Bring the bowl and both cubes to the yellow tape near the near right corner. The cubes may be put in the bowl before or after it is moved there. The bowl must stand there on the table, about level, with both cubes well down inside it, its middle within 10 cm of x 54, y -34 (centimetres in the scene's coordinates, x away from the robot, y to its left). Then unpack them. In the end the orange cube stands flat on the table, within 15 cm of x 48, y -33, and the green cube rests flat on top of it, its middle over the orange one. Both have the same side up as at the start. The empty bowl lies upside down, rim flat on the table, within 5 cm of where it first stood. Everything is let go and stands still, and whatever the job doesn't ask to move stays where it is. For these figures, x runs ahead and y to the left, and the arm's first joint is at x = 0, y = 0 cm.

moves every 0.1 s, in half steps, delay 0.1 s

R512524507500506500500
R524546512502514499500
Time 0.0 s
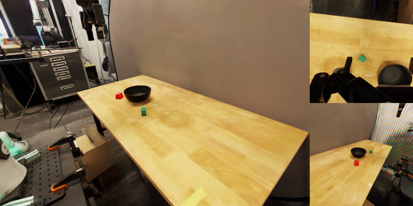C526 R443512407501600491433508574083e360438326

R546584522502524499500
R562616528504534501500
R574638531504538501495
R578648531504542501495
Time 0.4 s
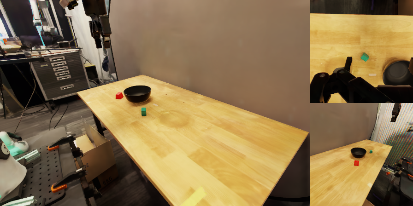C526 R449523411501600493441506581083e366438330

R579648533504542501494
R577646536504544499500
R577642536503544497500
R579642535503542497500
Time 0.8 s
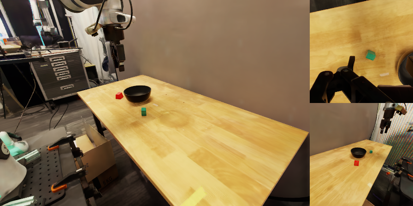C526 R460546416498600495460504592076e380439340

R580640537503542497500
R582638538503542497500
R573640537504542499500
R565644531504542499500
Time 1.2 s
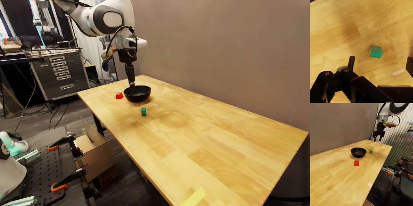C526 R470567420498600498480502598076e395444349

R550626521501534498500
R536608515501526498500
R524564512499514498500
R517528510499508496500
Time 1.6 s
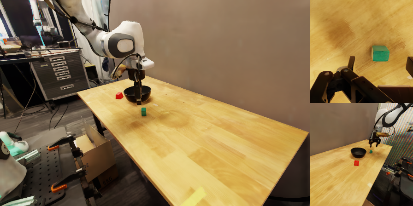C526 R475587423497600499496501600076e407451357

R514500506499504496500
R512490505
R509490502
R506492498
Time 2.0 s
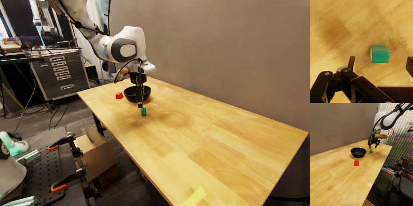C526 R476590424498600500498500600076e410453359

R503494497
R501496498
R499496496
R499496496
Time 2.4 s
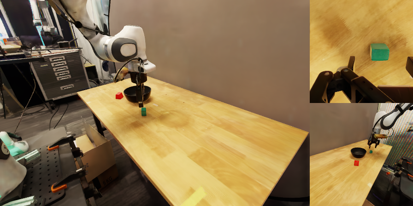C526 R477589424499600499499501600076e410453359

R499496496
R498496499
R498496499
R498496499
R497498497
R497500497
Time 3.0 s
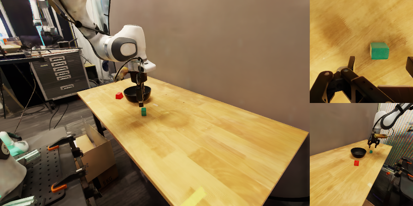C526 R477589424499600499499501600076e410453359

R495500497
R495502497
R495502497
R495500497
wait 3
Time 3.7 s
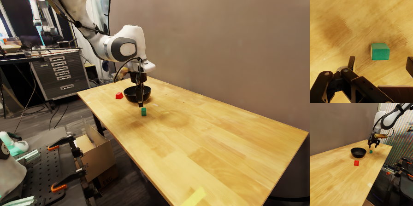C526 R477589424499600499499501600076e410453359

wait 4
R504528507
R509556516500502500500
R511582516
R513604517
R518586518
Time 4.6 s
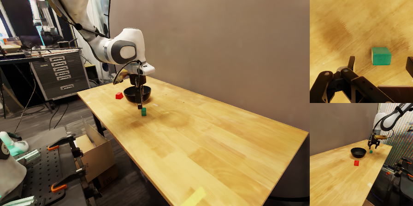C526 R476593424498600498499502600076e411454360

R522562517
R524534518
R524516518
R524510518503500497460
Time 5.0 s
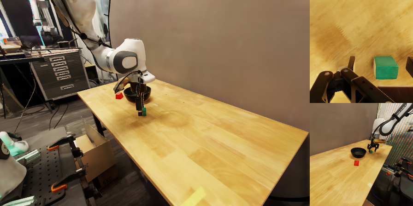C526 R475601424498600498499502600076e415458363

R521512515503500497460
R516514512503500497460
R510516507501500498460
R506512505500500500460
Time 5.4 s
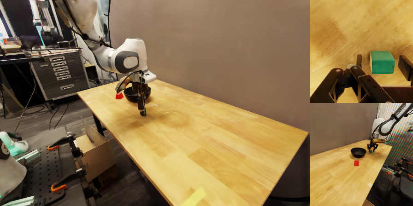C526 R478601425499600499499501600052e415459363

R501506504500500500460
R501500502500500500462
R500498500500500500468
R498498499500500500468
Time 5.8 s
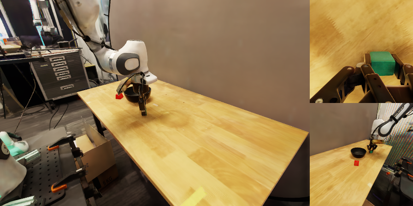C526 R478603426499600499499501600033e416460364

R497496497500500500468
R497466497
R497434497
R497380503
R489336505499496502490
R476332547499494504490
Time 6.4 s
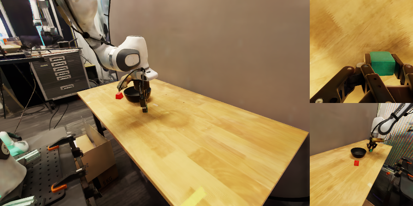C526 R480596427501600500499500600033e414458363

R463346588499492504490
R453400631500490506490
R449450659498492509490
R454496670498492509490
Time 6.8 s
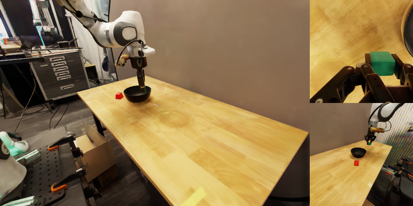C526 R478574441503600500495500600033e407453362

R466524675498494509490
R484554636496494507490
R496572599496496507490
R505556553495498506490
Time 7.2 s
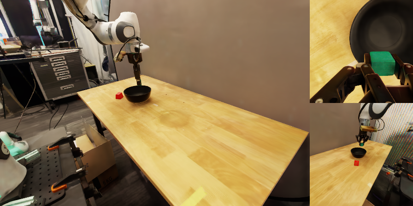C526 R471576465502600501491499600033e409461373

R511532522495500506490
R510506507
R506490500
R501486496
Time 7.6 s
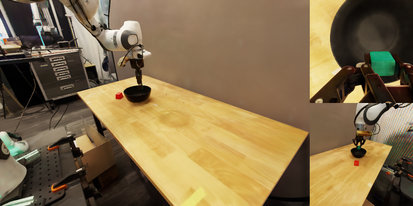C526 R472584470501600500490500600033e413468378

R498488492
R496492493
R496496493
R496498495
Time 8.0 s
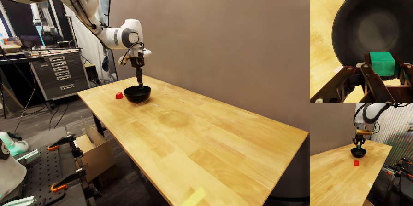C526 R473582470500600499491501600033e413468378

R497500497
R496500499
hold
hold
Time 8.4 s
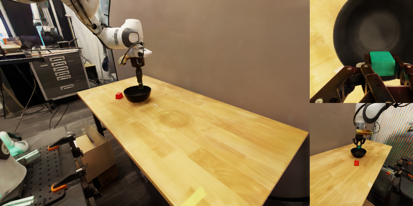C526 R472582470500600499491501600033e413468378

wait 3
R502532506
R504562515
R504584515
R510592520
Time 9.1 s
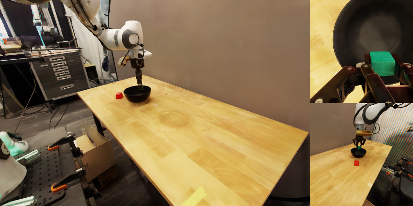C526 R471585469498600498491502600033e414470379

R513582523
R515566523505500494490
R517546522505500494490
R516534520505500494490
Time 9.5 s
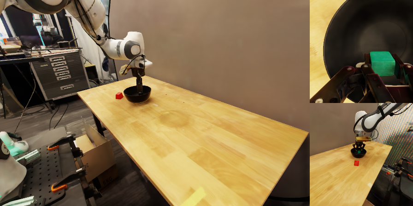C526 R471597469497600497490502599033e417475381

R518524520505500494490
R518520518504500493490
R518516518504500493490
R517512516504500493490
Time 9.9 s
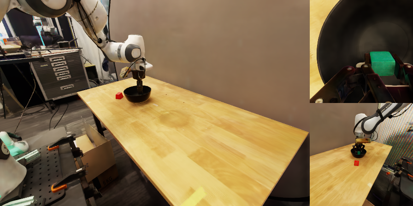C526 R471600470496600498490502599033e417477382

R515510516504500493490
R515508516502500493490
R515508516502500493490
R515508514503500495490
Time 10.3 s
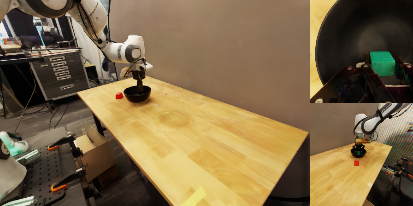C526 R471600470497600498490502599033e417477383

R512508513503500495524
R509508510501500496524
R506504505501500498524
R503502503499502498518
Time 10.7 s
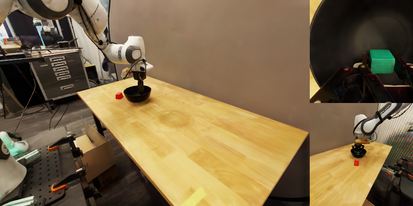C526 R473601472499600499490501599043e417478383

R500468500500502500510
R499438498
R489390497500506500500
R475348493497512503500
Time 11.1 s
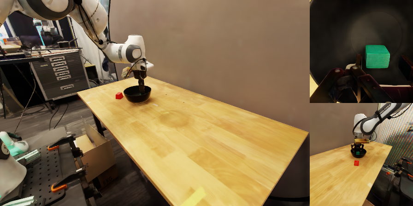C526 R474599474501600501490499600057e416477384

R422352498495524506500
R373374508496534507500
R327422515496540507500
R302464514496542507500
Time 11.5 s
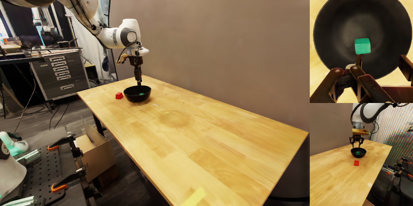C526 R468579479503600501502499600057e410470382

R306510507496544507506
R323538502496544507506
R381560491498536507506
R430574483500530506500
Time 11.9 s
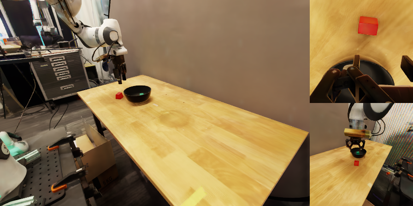C526 R440581485501600499522500598063e401465384

R472554477501520504500
R492534479502512506500
R495512483502508506500
R492498488502504506500
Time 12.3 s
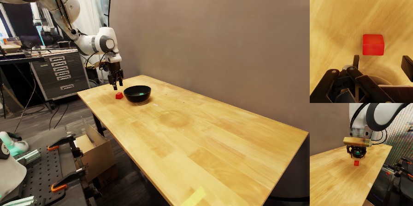C526 R435589484501600499530501595064e399467386

R488494489502504506500
R486494489502504506500
R488494489
R490494488
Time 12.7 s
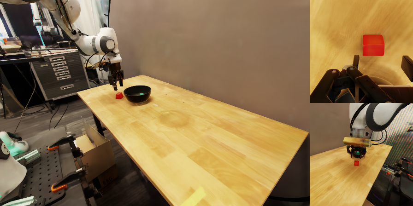C526 R435589484500600499532501595064e399467386

R494494487
R497494490
R498494494
R499496498
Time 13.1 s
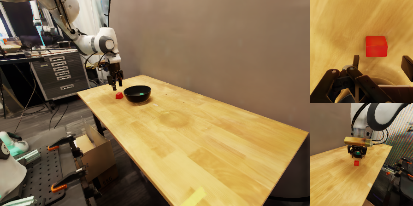C526 R434589483499600499533501594064e399466385

hold
hold
R499504502
R499504502
hold
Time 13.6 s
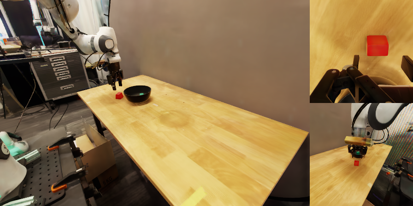C526 R434588482499600500533501594064e398465385

hold
hold
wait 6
R499530504
R496558507
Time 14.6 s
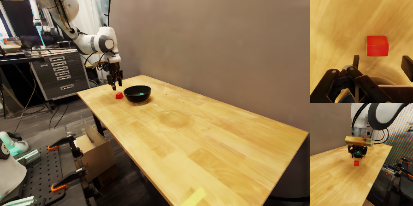C526 R434588482499600500533501595064e399466385

R495582506
R497596505
R499572504
R504540505
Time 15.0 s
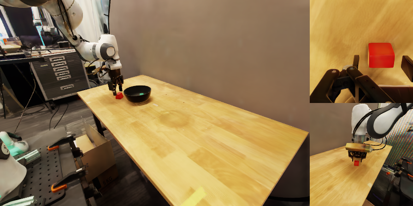C526 R433599482498600500533501595064e400469388

R507512508
R509494510
R509492510
R509494508
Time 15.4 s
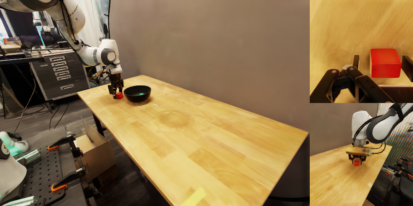C526 R432603482497600500533500595064e401472389

R507496504
R504500501
R503502497495498497460
R503502495495498497460
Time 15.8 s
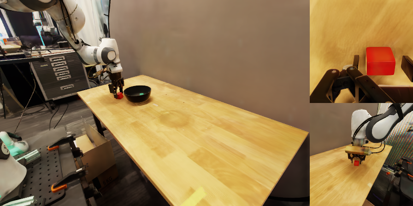C526 R433602484498600501532499595063e401472389

R503502495496500499460
R501502498498502499460
R501502498498502501460
R499502498500502500460
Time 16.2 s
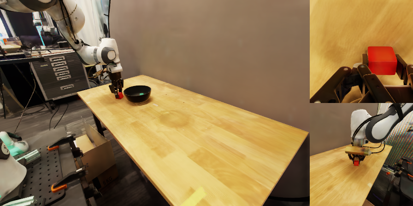C526 R433602483499600500532501595040e401472390

R499478498500500500460
R499452498500500500460
R501410498500490500490
R501370496500482500490
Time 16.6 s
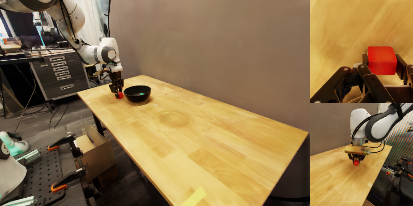C526 R434600484499600499532501595040e400471389

R520348482500470500490
R537342468501462502490
R573380450501460504490
R602420435501458504490
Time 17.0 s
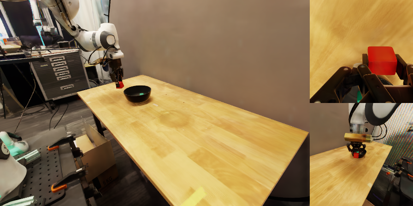C526 R438581483501600498520502598040e399465384

R615472429502458506490
R613508431502458506490
R579536450502464506490
R546552472504468505490
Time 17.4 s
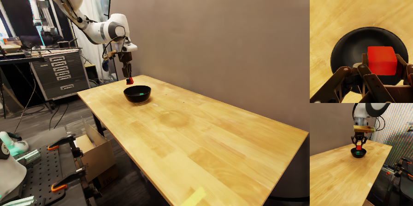C526 R458576473501600497502503600040e404462378

R513544494506478505490
R497528511507484502490
R492510515509490502490
R496498516508492500490
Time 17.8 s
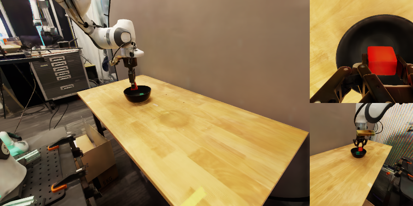C526 R462582469499600495494505600040e407464378

R500494513508492500490
R501494512508494500490
R500494506506496500490
hold
